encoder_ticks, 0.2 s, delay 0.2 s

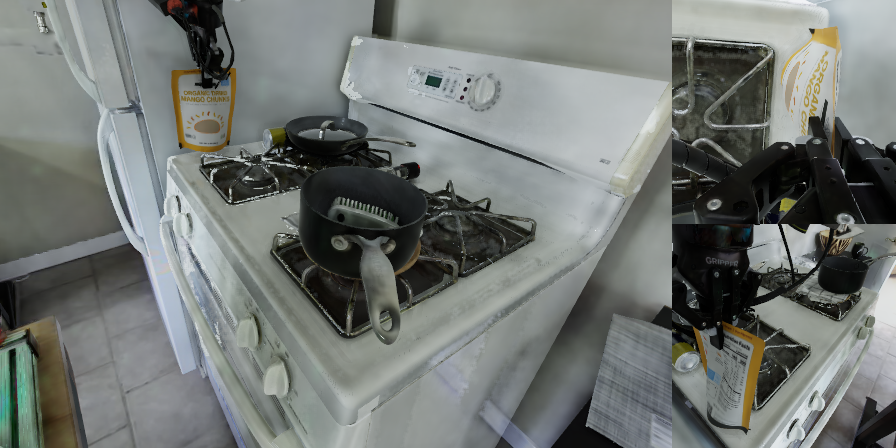R joints 15 17 26 -92 3 115 37, 510 444 195, -2 22 -97, 0 97 22, 8. Camera 227 -365 348, 54 65 -53, 79 -62 4
2216,2238,2348,999,2078,3353,2473,8

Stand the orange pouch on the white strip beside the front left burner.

2215,2242,2345,941,2068,3431,2474,0
